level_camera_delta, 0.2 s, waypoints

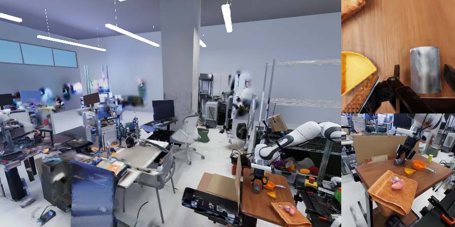R 693 852 1105, -21 89 -41, -87 3 49, 64. Camera 888, 0 22 98, 100 0 0

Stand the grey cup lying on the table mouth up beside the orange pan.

R497499504477499516501
